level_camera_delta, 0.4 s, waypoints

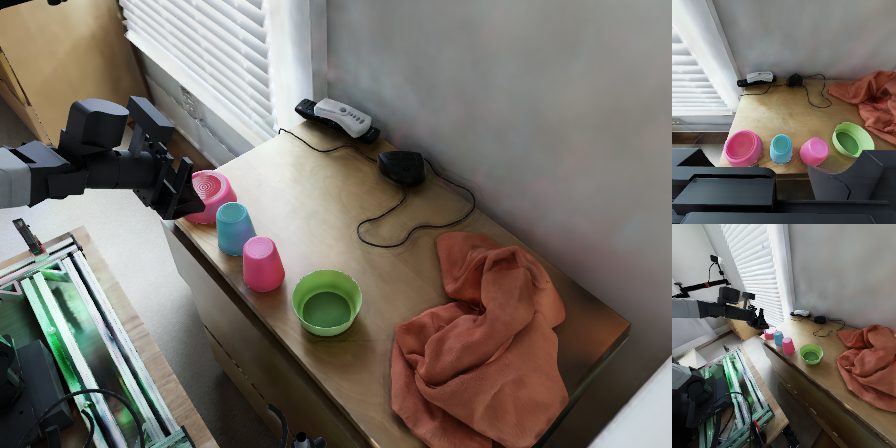R -246 702 652, 66 55 51, 63 -4 -78, 74. Camera 881, 0 76 64, 100 0 0

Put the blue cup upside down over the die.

R499488502503500501499
